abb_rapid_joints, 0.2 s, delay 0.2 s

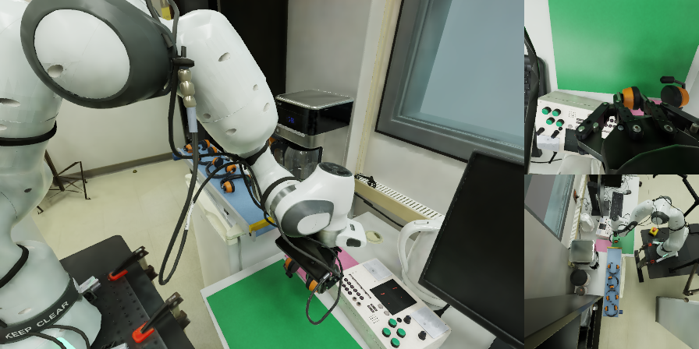R joints -37 36 8 -118 -12 151 -11, 508 -270 110, -2 -1 -100, 10 99 -1, 35. Camera 106 -503 697, 59 64 -50, 73 -68 -1
MoveAbsJ [-36.8,35.5,8.3,-117.8,-12.3,151.3,-11.3], vmax, fine, tool0;
g_MoveTo 35.3;

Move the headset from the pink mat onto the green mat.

MoveAbsJ [-44.7,33.5,2.9,-123.1,-3.4,156.2,-4.1], vmax, fine, tool0;
g_MoveTo 0.1;
